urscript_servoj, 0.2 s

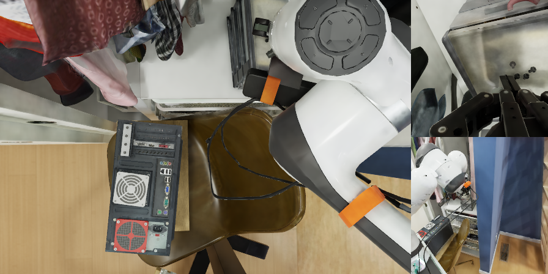R joints -44 49 75 -114 -81 124 59, 634 210 178, 38 -7 -92, -15 98 -13, 6. Camera 372 317 731, 5 -7 -100, 37 -93 8
servoj([-0.7648, 0.8540, 1.3047, -1.9821, -1.4096, 2.1679, 1.0318])
rq_move(239)

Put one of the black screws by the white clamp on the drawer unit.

rq_move(203)
